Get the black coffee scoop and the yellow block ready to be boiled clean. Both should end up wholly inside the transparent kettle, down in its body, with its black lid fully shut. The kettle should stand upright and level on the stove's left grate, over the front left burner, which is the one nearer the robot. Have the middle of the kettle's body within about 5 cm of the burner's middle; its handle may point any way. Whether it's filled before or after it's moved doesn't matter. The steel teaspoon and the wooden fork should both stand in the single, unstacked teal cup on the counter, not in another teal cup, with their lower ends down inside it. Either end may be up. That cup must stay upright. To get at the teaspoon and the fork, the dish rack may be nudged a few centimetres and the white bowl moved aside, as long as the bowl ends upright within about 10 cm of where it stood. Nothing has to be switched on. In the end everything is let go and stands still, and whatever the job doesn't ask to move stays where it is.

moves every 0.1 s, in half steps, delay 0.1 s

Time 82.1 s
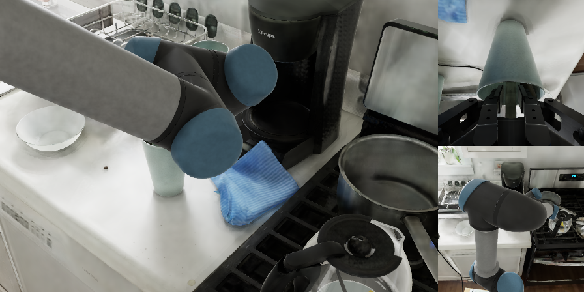C537 R476640442453571552425499434022

hold
hold
hold
hold
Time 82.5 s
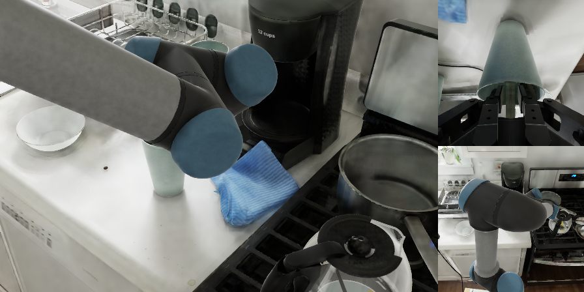C537 R476640442453571552425499434022

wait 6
R504486494
R510472491
R516454484
R520438479
R527412472494500494540
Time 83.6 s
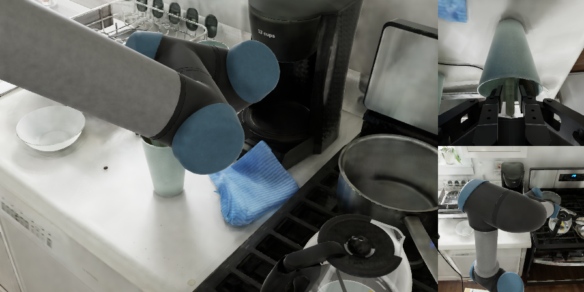C537 R477637441452571552425499434022

R533388466487500487540
R533382466469500470540
R531384467454500456540
R527398472446500450540
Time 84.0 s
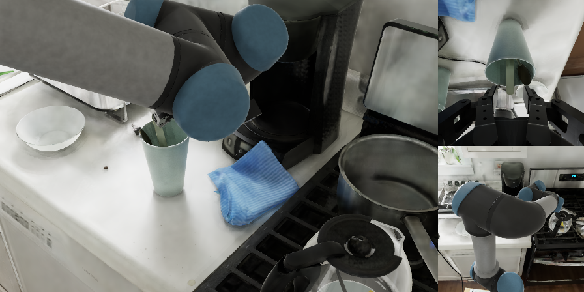C537 R481624437457578546425499433050

R520412477445500449535
R516436484459500459524
R510456492474500471523
R507472496486500484511
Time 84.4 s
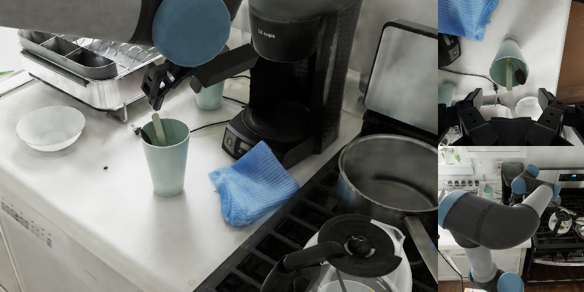C537 R483615434473592528425499434084

R504484499493500492500
R503490501
R501494502
R501496502
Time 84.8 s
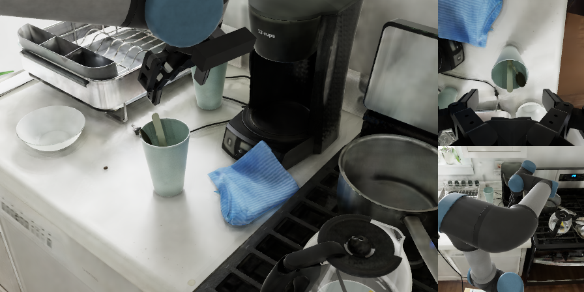C537 R483614434477594525425499434085

hold
hold
hold
hold
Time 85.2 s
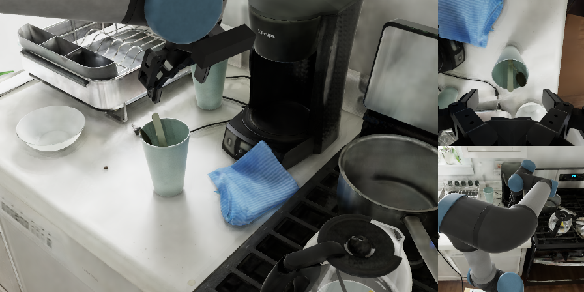C537 R483613434477594525425499434085

hold
hold
hold
hold
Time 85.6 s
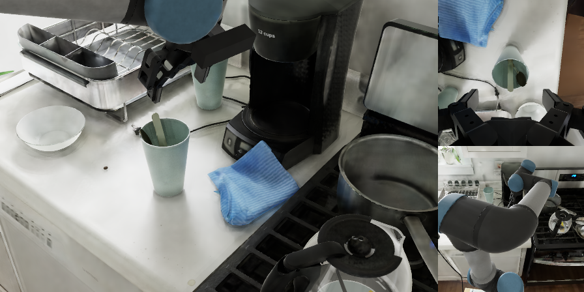C537 R483613434477594525425500434085

hold
hold
hold
hold
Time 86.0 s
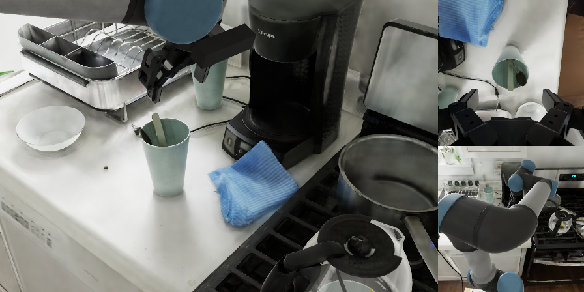C537 R483613435477594525425500433085

hold
hold
hold
hold
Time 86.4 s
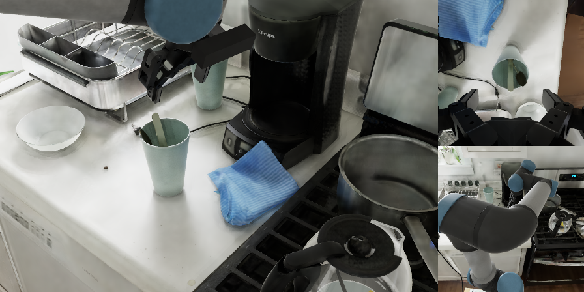C537 R483613434477594525425500433085

done
